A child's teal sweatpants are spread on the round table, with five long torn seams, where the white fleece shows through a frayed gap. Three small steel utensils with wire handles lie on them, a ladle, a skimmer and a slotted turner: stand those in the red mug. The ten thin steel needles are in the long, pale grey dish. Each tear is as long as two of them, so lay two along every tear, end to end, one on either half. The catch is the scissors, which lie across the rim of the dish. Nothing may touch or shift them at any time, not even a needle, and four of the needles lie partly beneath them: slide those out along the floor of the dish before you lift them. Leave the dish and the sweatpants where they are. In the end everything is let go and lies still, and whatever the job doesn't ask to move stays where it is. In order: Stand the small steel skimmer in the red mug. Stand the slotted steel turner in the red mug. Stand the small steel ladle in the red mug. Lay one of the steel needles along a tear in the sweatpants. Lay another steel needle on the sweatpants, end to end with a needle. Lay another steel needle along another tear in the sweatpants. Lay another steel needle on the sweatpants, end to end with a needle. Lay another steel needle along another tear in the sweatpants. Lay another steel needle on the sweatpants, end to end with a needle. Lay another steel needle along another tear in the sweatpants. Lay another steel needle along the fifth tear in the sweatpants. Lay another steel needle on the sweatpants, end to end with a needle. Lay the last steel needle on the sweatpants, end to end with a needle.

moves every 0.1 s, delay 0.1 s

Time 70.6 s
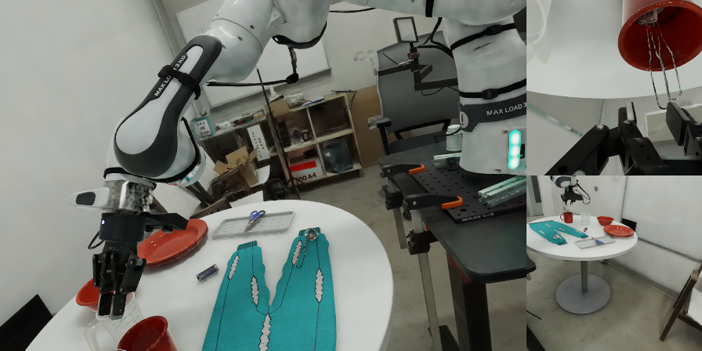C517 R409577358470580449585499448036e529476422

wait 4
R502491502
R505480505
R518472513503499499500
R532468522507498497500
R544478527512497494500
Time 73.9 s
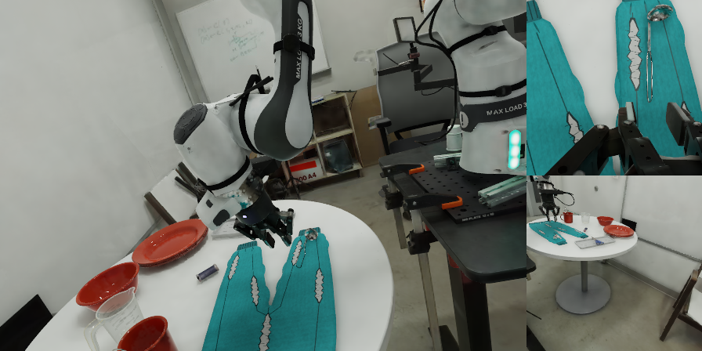C517 R484591402517590539594497466036e548443404

R514505512509498500500
R508502508506499501500
R503504504504499502500
R499506502503499502500
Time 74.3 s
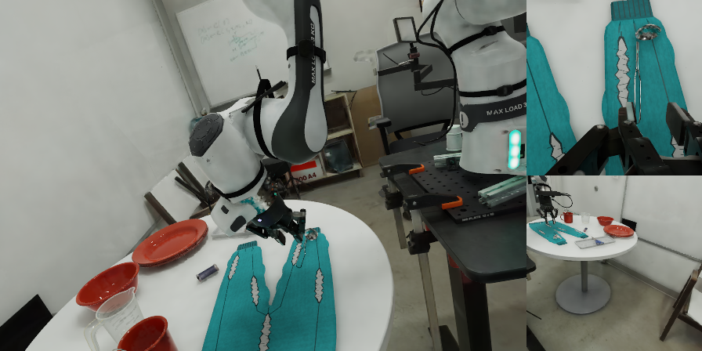C517 R490593406518587545595497467036e548443403

R498508502502500502500
R498510501
R497510500
R495511500501499503500
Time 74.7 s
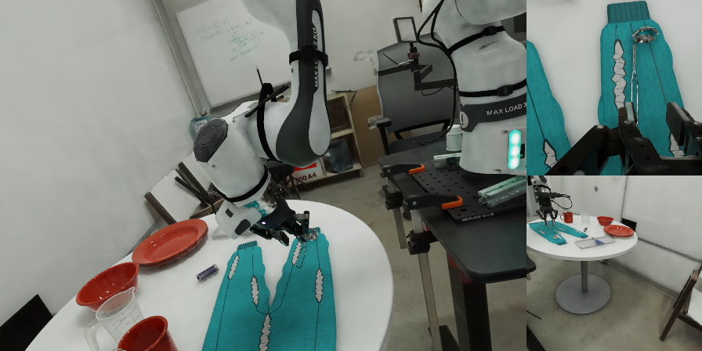C517 R491595407519586547594497467036e547444402

R493509498501499503500
R492506498500499504500
R491504497500499504500
R490503497500499504500
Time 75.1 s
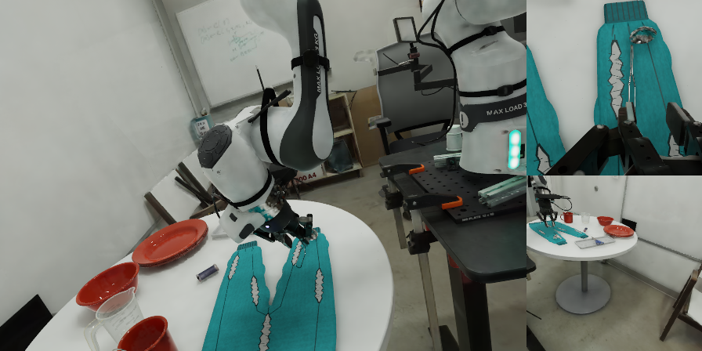C517 R492597407520586547594497467036e546445402

R491502497500499504500
R491502497500499504500
R493502497
R496502498
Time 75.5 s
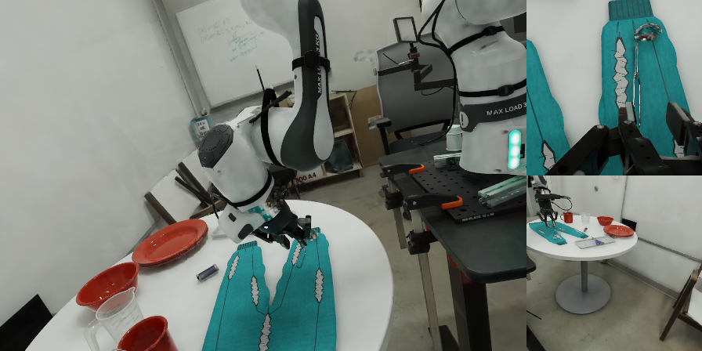C517 R491597407517586547595499468036e546445402

R497501499
hold
hold
hold
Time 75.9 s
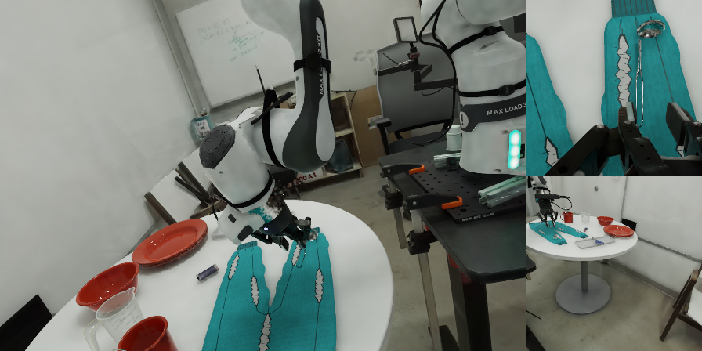C517 R490597406516587547595500468036e546446401

hold
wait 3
R501510503
R502517504
R502520505
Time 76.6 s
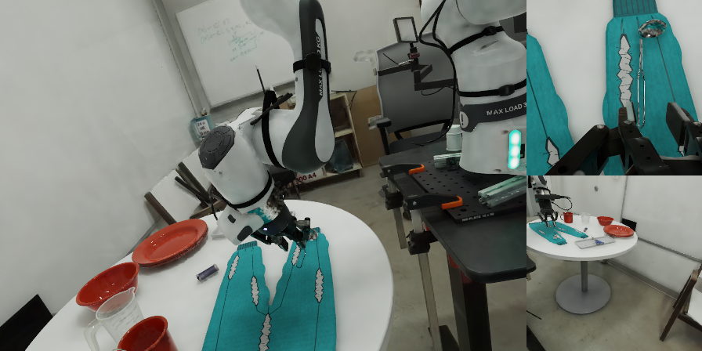C517 R490598407516587547595500468036e546446401

R502521505
R501519505
R500516504
R499513503
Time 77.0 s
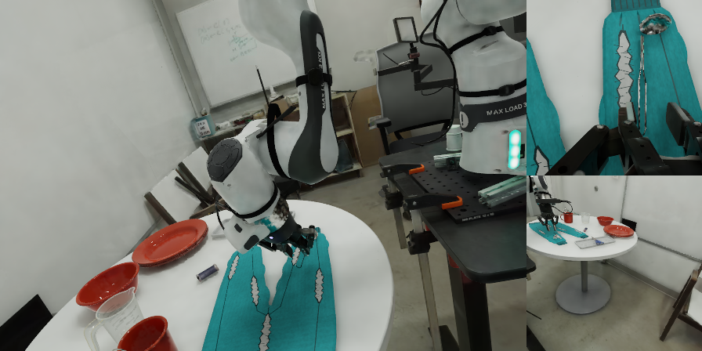C517 R491604408516587547595500468036e543450400

R499508502
R499507501
R499508500
R499506500
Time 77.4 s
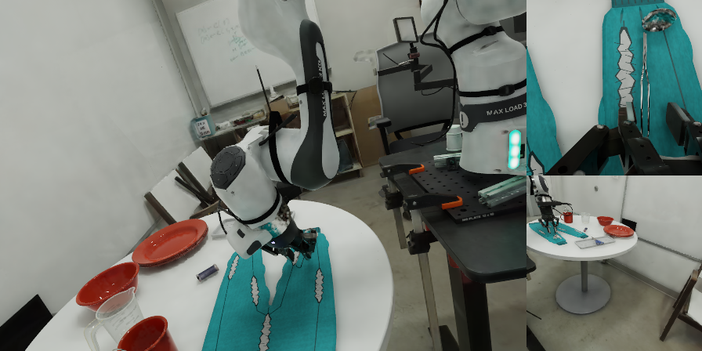C517 R491607409516586547595500468036e542452400

R499506500
R499505500
R499504500
R499504500
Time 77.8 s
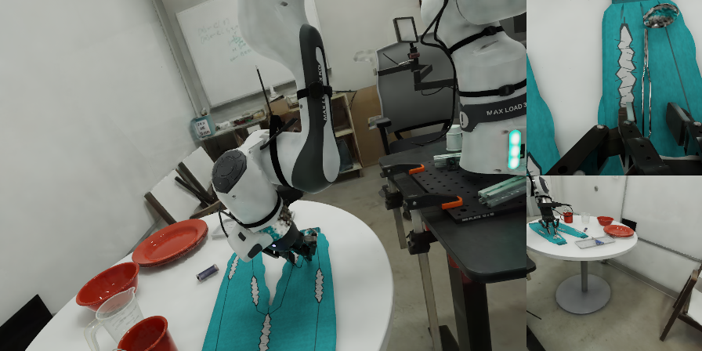C517 R491609409516587547595500468036e541453400

R499503500
R499502500
R499502500
R499502500
R499502500
R499502500
R499502500
R499502500
R499502500500500500465
R499502500500500500465
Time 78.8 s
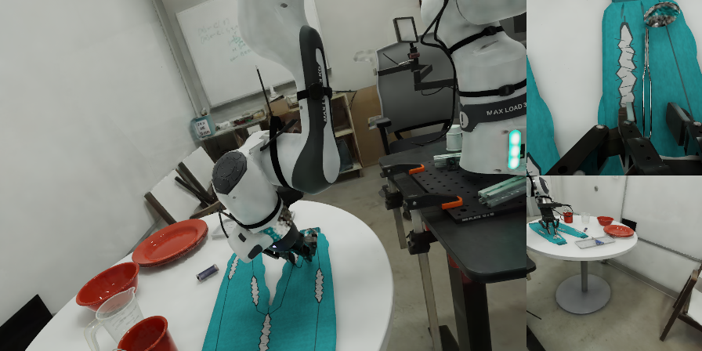C517 R491609409516587547595500468035e540453400

R499502500500500500467
R500503501500500500477
R501500500500500500487
R501500500500500500493
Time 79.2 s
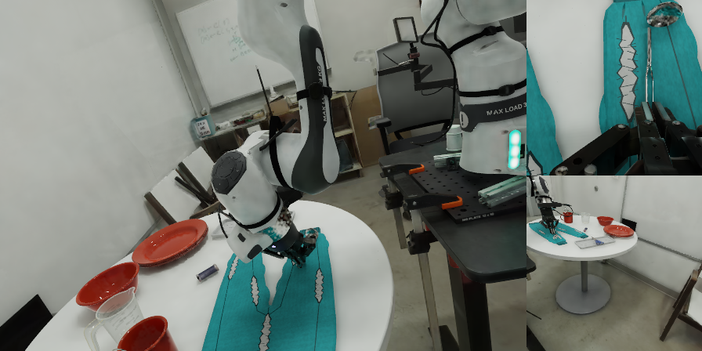C517 R490609409516586548595500468008e541453400

R502500500500501500493
R502500500500501500493
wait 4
R502489500
R502477500
R498460498499501500493
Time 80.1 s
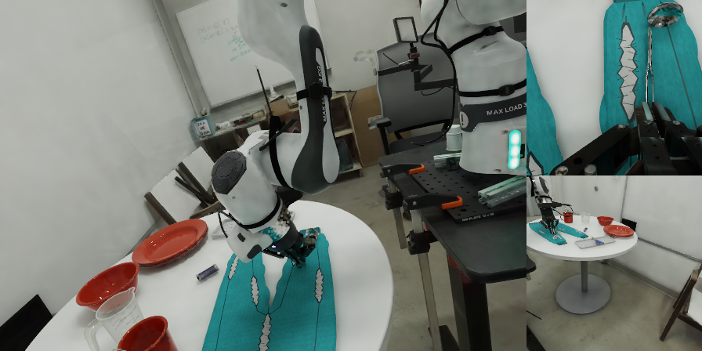C517 R490609409516586548595500468006e541453400

R496444496498502500500
R491441492493508501500
R489443487488513501500
R485451484484517502500
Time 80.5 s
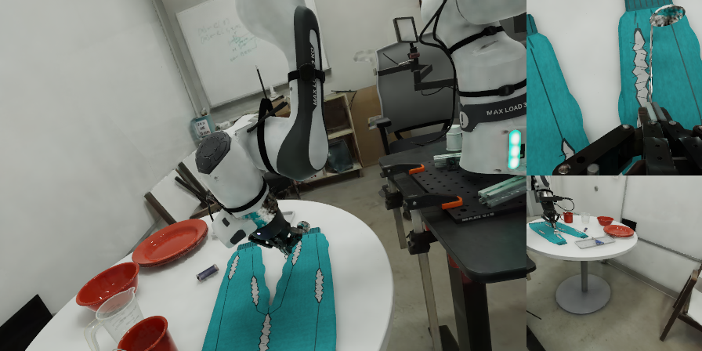C517 R484599407514588545593504464002e545448402

R482459484483518503499
R478464482483519505499
R475468480483519506499
R472469477483519508499
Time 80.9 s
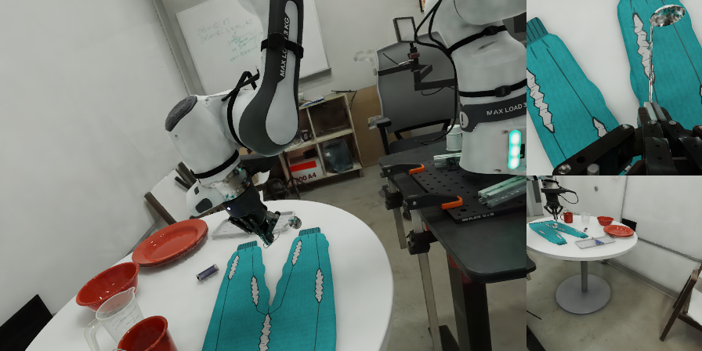C517 R476588403515595529584503446002e549442407

R471470476483519509499
R469471476483519510499
R469471476484520511499
R468472476485520512499
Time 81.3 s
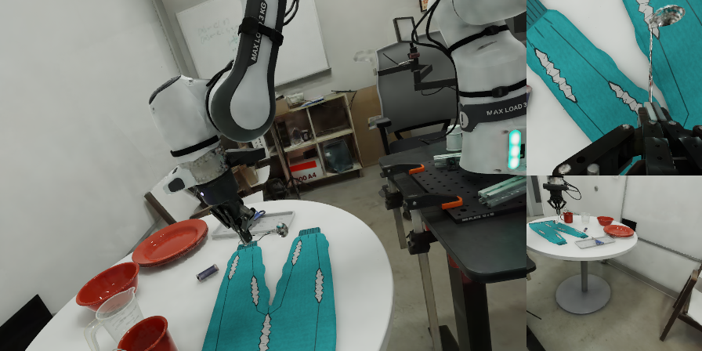C517 R466581398508599511572502430002e550441410

R468473475486520512499
R467474475487520513499
R467475475488521513499
R466477476488521514499
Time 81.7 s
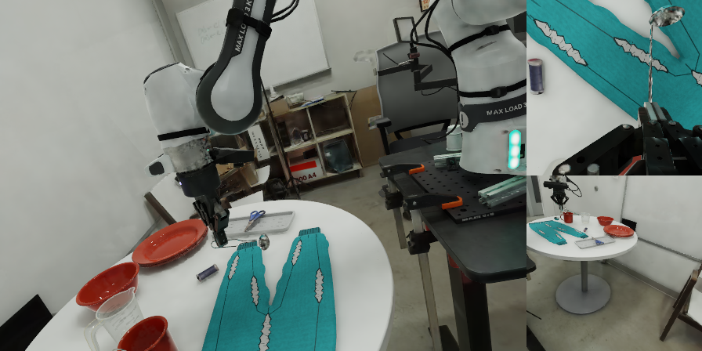C517 R454576392494600499556502417002e550441411

R465479476489521514499
R464481476490521515499
R464484475491520515499
R462486476492520516499
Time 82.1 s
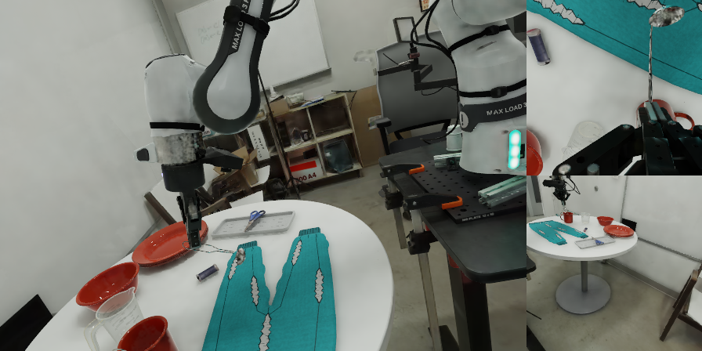C517 R443570386477597493537502407001e550441410

R461487477494521516499
R459487479495521516499
R458487479496520516499
R457487480498520517499
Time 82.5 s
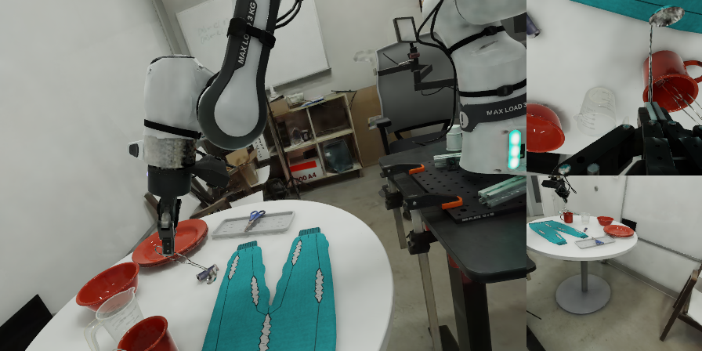C517 R432566379459591493516500401001e548444402

R456487481499520518499
R454488481501518516499
R453488480501515514499
R454500481501510510499
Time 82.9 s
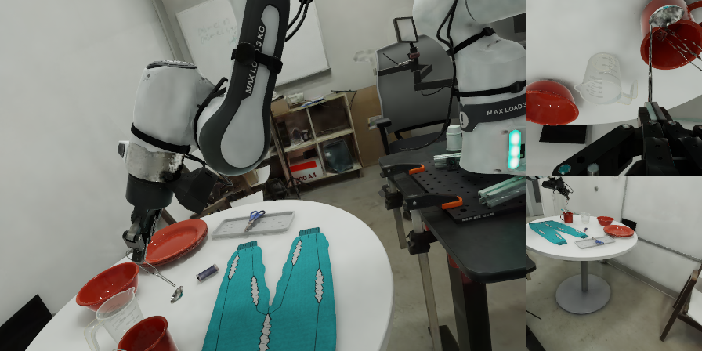C517 R420563373444583502496500400001e547449387

R456512484500506506499
R469526492500504503499
R480533500500503501499
R489530504
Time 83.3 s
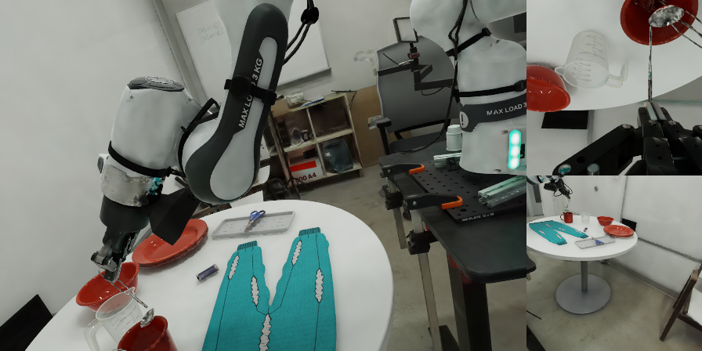C517 R411565366439579505492500400001e545459378

R493525505
R494519505
R495515506
R496512506
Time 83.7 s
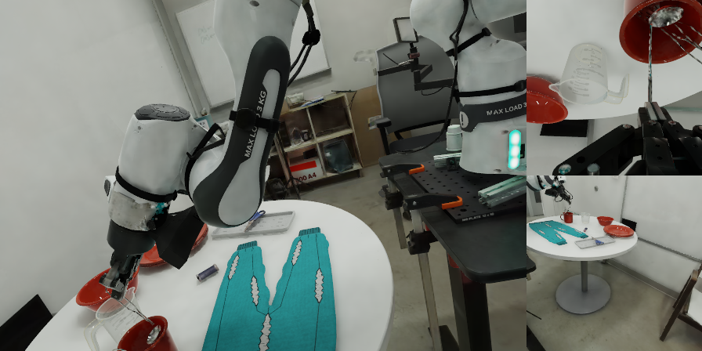C517 R410574366439579506491501400001e542465376

R496509506
R496508506
R496508506
R495509506
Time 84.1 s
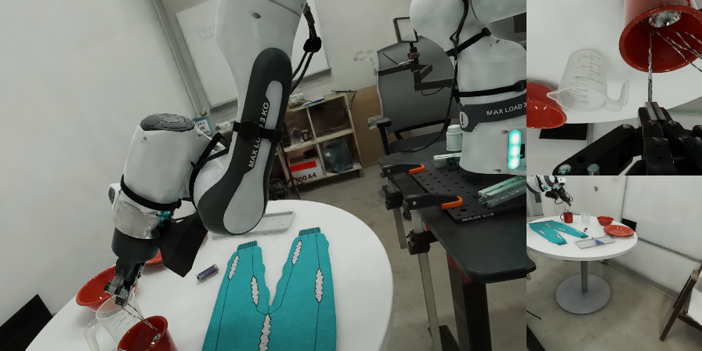C517 R411577366439579506491501400001e541467375

R495509506
R495506506
R495503507
R495501507
